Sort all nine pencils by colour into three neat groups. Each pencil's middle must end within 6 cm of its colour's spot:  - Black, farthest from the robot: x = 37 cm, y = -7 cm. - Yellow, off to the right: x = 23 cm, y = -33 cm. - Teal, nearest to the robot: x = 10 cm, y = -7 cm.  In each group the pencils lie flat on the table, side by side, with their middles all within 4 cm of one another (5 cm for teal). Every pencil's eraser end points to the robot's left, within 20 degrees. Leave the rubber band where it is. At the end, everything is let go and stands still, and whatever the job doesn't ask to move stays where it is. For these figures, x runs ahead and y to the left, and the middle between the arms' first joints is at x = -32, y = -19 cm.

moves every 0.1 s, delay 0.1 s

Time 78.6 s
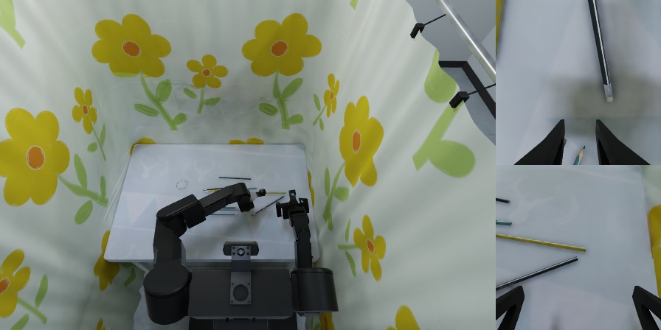C557 R551798388491560579599494516099e568798278 L503813386514599500533495406027e425754354

R506494466511506504500 L535490517502491502500e538479519
R504498471507505503500 L525486518503495502500
R504499473505504502500 L525488516502495501500
R505495477508505502500 L523492515501494502500
R505497478505504501500 L520491514501495502500e526480511
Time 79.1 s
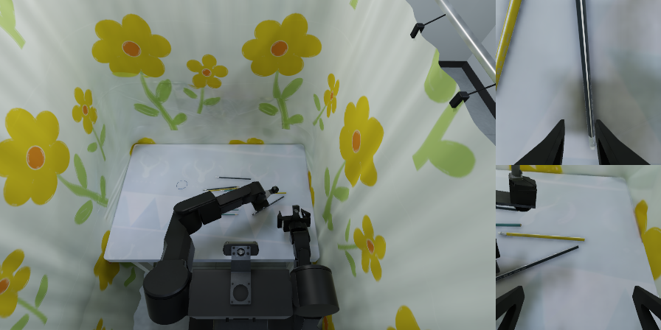C557 R552795375494546589600498508099e564797259 L517814389509600500545496411027e440752359

R503502480503503501500 L519489513502496501500e523477511
R504496485505503501500 L512488519504497502500
R504498484503504501500 L512489517503496501500
R503500488502503500500 L510490512502497500500
R503499490502502500500 L509491510
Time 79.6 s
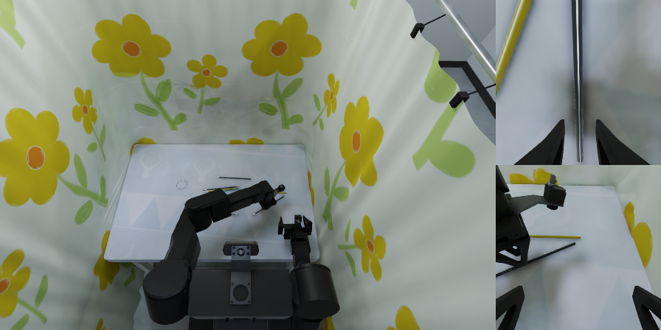C557 R553795368497539592600499504099e561794248 L525816390506600499551496414027e451748361

R504499491502502500500 L506493511502498499500e509482507
R504500489501503501500 L506494510e510481508
R503500490501503501500 L504490515504500502500
R502499491e502496490 L505489514503499500500
R503499492501502500500e504496491 L504491512
